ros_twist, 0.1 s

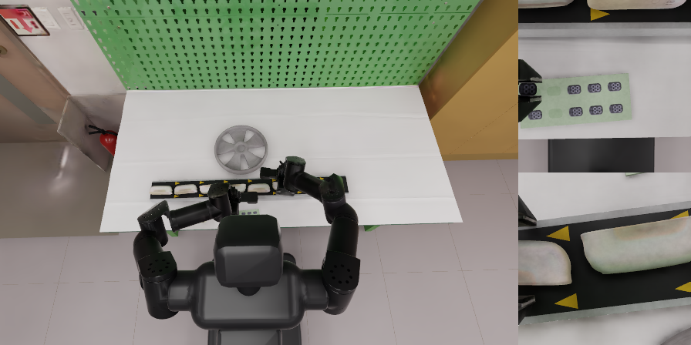R 500 -148 53, 1 7 -100, 99 -10 0, 64. L 378 84 75, -1 -12 -99, -100 -1 2, 12. Camera -23 -20 1427, 40 -1 -92, 0 -100 1

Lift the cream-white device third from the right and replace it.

right_twist: {linear: {x: 0.001, y: 0.009, z: 0.007}, angular: {x: 0.05, y: 0.02, z: -0.05}}
right_gripper: {position: 0.064}
left_twist: {linear: {x: 0.070, y: -0.104, z: 0.199}, angular: {x: -0.66, y: 0.03, z: -0.31}}
left_gripper: {position: 0.000}
